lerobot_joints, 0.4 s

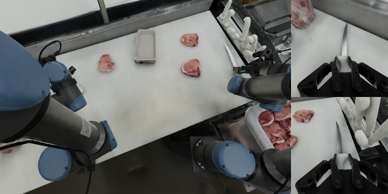R joints -110 -111 -139 9 105 -25, 447 -537 24, 53 8 -84, 14 -99 0, 44. L joints -61 -101 -153 11 101 -20, 390 423 23, 30 37 -88, 77 -64 0, 40. Camera 70 8 749, 28 -2 -96, -2 -100 2
{"right_j1.pos": -109.7, "right_j2.pos": -110.7, "right_j3.pos": -139.0, "right_j4.pos": 9.3, "right_j5.pos": 105.0, "right_j6.pos": -24.9, "right_grip.pos": 50, "left_j1.pos": -61.1, "left_j2.pos": -100.9, "left_j3.pos": -152.6, "left_j4.pos": 10.5, "left_j5.pos": 100.7, "left_j6.pos": -20.1, "left_grip.pos": 45}

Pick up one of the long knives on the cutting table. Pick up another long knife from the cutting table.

{"right_j1.pos": -98.2, "right_j2.pos": -99.4, "right_j3.pos": -146.1, "right_j4.pos": 6.6, "right_j5.pos": 99.8, "right_j6.pos": -15.7, "right_grip.pos": 4, "left_j1.pos": -62.2, "left_j2.pos": -91.9, "left_j3.pos": -155.3, "left_j4.pos": 4.4, "left_j5.pos": 99.0, "left_j6.pos": -18.6, "left_grip.pos": 0}
